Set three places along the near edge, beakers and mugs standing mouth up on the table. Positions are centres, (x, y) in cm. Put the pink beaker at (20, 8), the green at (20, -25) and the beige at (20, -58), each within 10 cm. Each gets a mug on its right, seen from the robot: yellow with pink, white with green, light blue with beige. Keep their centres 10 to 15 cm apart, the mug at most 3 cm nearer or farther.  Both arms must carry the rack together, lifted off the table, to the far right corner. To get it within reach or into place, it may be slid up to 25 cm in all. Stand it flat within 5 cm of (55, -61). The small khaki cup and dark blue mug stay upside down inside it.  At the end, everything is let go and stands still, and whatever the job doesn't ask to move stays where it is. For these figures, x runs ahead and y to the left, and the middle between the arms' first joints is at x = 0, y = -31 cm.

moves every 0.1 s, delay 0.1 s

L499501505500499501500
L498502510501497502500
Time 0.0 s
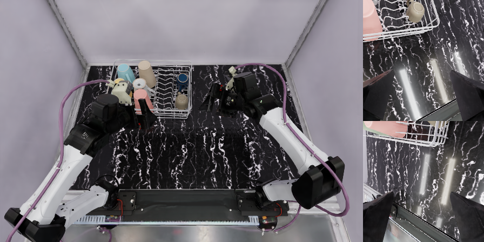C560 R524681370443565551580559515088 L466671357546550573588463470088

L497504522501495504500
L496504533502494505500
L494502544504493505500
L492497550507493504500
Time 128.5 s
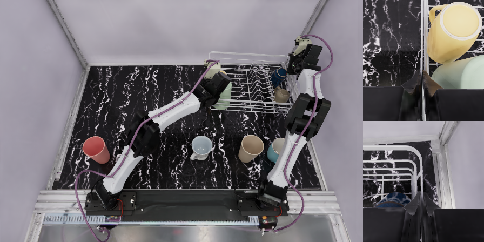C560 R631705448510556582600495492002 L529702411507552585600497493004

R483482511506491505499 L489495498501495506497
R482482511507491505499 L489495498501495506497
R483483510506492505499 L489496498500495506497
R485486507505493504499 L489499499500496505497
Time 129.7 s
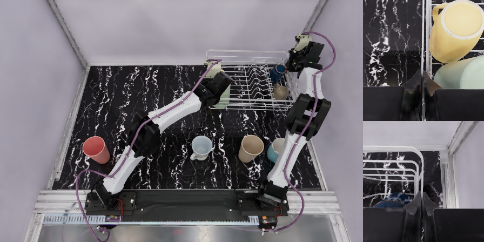C560 R627701451502552586600499499002 L527699411501551586600502498003

R498501500 L499503501
R498501499 L499503500
R498502499 L499503500
R499502499 L499502501
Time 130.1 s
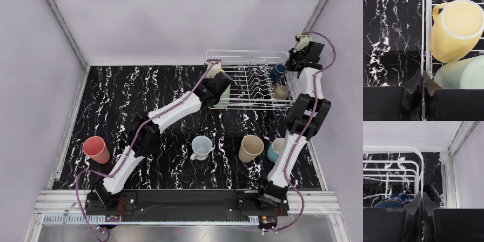C560 R627700451501551586600500499002 L527700410501551586600502498003

R499502499 L500500501
R500502498
R500502498
R500502498
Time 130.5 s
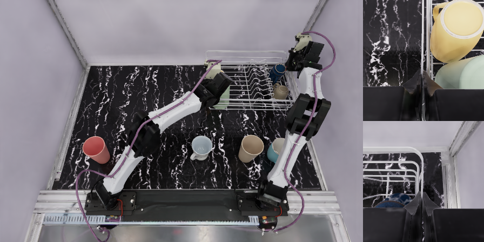C560 R627700452501551586600500499001 L526700410501552586600503498003

hold
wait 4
R501504499 L501504501
R501509499 L501508501
R501516499 L501516501
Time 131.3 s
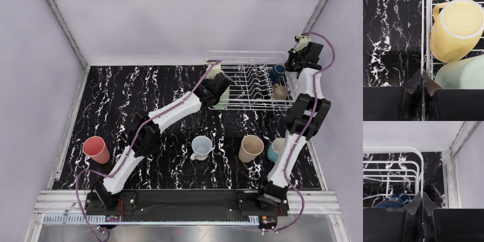C560 R627702452501551586600501499001 L526701410500552586600504498003

R501521499 L501521501
R501522500 L502522502
R501521501 L502520502501500497497
R501517503 L502514503502499497497
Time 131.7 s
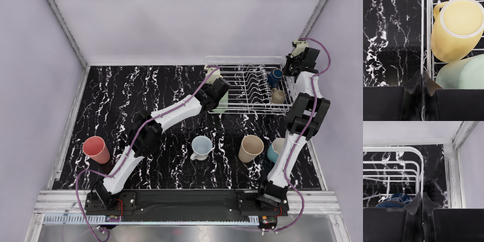C560 R627709450501553585600501498001 L526709410500553585600505497003

R501515504 L503513503502499497497
R501512503 L502509503502499497497
R501513502 L502509502501499497497
R500512502 L501508502
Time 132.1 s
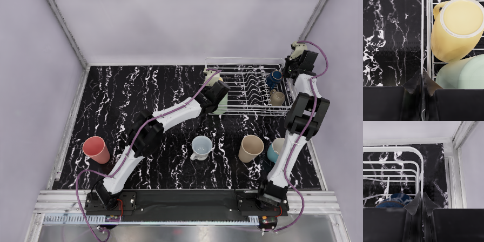C560 R627711451502551586600500498001 L526712410500552586600505496003

R500512501 L501506501
R500512500 L501506500
R500512500 L501506500
R500512500 L501506500
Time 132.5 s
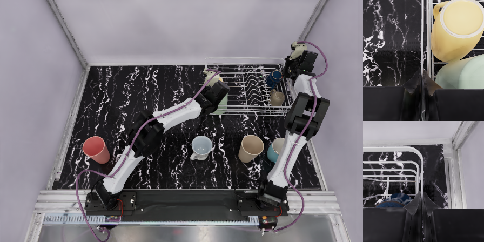C560 R627711451502550587600500498001 L526712411501551586600505497003

R500512500 L501505500
R500512500498499500520 L501505500499499498518
R500512499498499500520 L500504500499499498519
R499512499497499500517 L500505499499500499516
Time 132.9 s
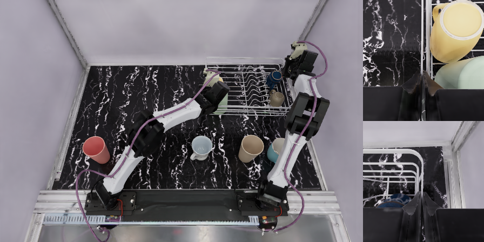C560 R627710453502547588600499499011 L527711411502549587600501497011

R502521492492501502500 L493512494495500505500
R507524488491503503500 L491515492494501507500
R506524488491503503500 L490515492494501508500
R506523489491503503500 L491515493494501507500
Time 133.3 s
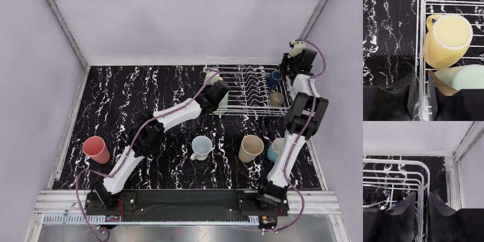C560 R625708454500544590600497502020 L529710413504547588600496498020

R505509489491503503500 L491500493495501507500
R504494490492503503500 L493485494496501506500
R502468493494502502500 L495459496497500504500
R502447494497502501500 L498435499
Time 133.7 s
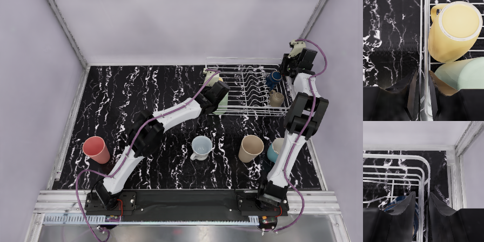C560 R625708453499549587600499501021 L527711411502551586600501497020

R502446495 L497441499
R502458493497502501500 L494467496498500504500
R498480488494502502540 L490503492494501505517
R494492487492501502540 L489516492492502502517
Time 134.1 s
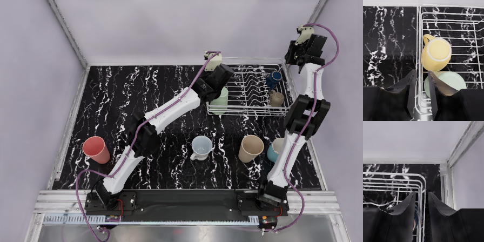C560 R625689454500546589600497501027 L529688412505547588600496497022

R484501483491501502540 L488514492492504494513
R477498480491501501528 L484503490493505487500
R468491478493500500523 L480482492496505479500
R459481475495500500510 L481465495500505472500
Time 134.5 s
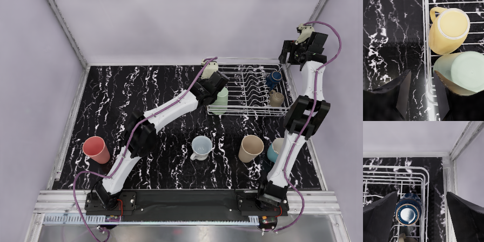C560 R623691451499553585600500501081 L524701406507559580600498493037

R456470473497500499500 L485462495501505470500
R458464473499501498500 L487470493500506471500
R461469473499501499500 L489478492499507472500
R461480473 L489483490498508473500
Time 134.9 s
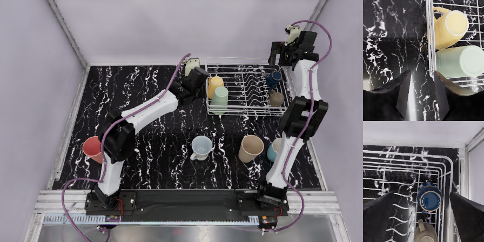C560 R608686444496557582600499506086 L515694402525559577595472491037

R462489472496502500500 L488483490498508473500
R461493473496503500500 L488479490498508473500
R461490475497503500500 L488476490499508473500
R462489473497503500500 L488476489499508473500
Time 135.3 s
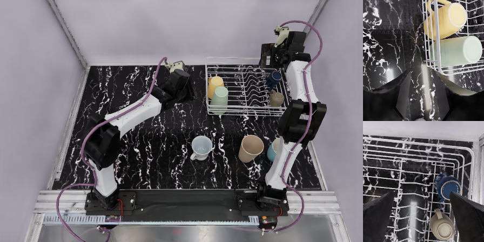C560 R597686438494561579600499508086 L508695398538558572588454490037

R463487472498503500500 L488478488499508473500
R464488472498503500500 L488479487499509474500
R464490471497503500500 L487479487499509474500
R463491472497503500500 L487478487499509474500
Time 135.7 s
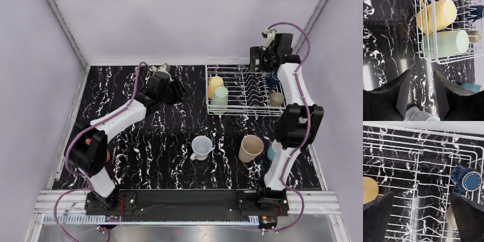C560 R584685432493564577599498510086 L502693394553552567576435490037

R464493471496503500500 L486478486499509474500
R464495470496503500500 L486478485499510474500
R465495470496504500500 L486478484499510474500
R466495470496504500500 L486478483499511474500
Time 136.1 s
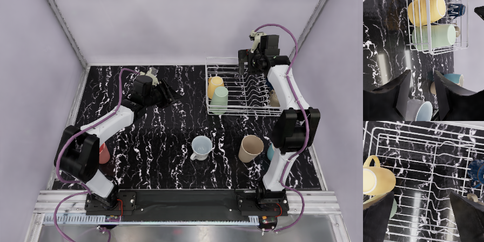C560 R569685425491567574599499513086 L494691390567541561557418493037

R466494470496504500500 L485478482500511474500
R467495470496504500500 L484477482500511475500
R468499470496504500500 L484477481500511475500
R470503470496504500500 L484476481501511476500
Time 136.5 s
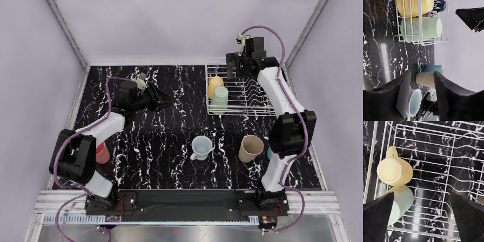C560 R558684420490569571599499515086 L488690387577530557539408496037

R482502476497505499500 L491478484503509482500
R486504479498505499500 L491479485503509484500
R490504482499506499500 L492480486503508485500
R493503484499505499500 L491485488503507488500
